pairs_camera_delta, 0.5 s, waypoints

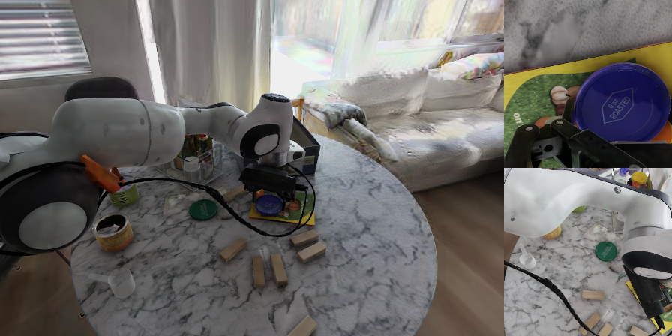R 51 115 842, -2 82 57, -94 -21 28, 90. Camera 592, 1 -82 -58

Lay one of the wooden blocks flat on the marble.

position x=+1 y=-1 z=+1 rotation rx=+0.3 ry=+0.6 rz=-0.1
